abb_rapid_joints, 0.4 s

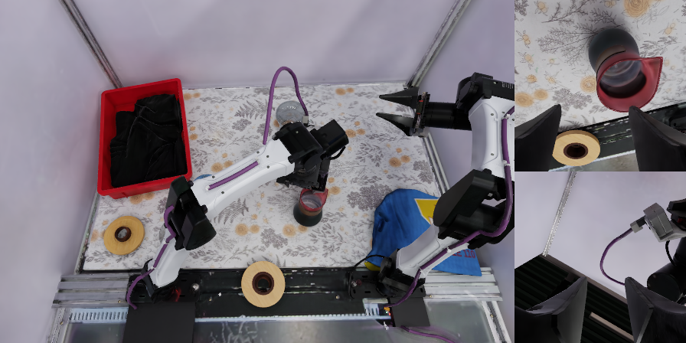R joints -22 100 98 -84 -72 66, 347 -262 349, 39 87 -30, -86 22 -46, 39. L joints -59 123 125 -76 -9 -43, 232 -78 181, 31 -14 -94, -28 -96 5, 66. Camera -110 27 892, 48 1 -88, -1 -100 -2
T_ROB_R: MoveAbsJ [-22.5,100.2,97.9,-84.1,-72.0,66.2], vmax, fine, tool0;
T_ROB_R: g_MoveTo 39.3;
T_ROB_L: MoveAbsJ [-58.9,123.0,125.0,-76.3,-9.4,-42.8], vmax, fine, tool0;
T_ROB_L: g_MoveTo 66.0;

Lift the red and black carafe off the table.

T_ROB_R: g_MoveTo 40.2;
T_ROB_L: MoveAbsJ [-59.4,121.5,115.9,-68.6,-9.4,-43.2], vmax, fine, tool0;
T_ROB_L: g_MoveTo 33.7;
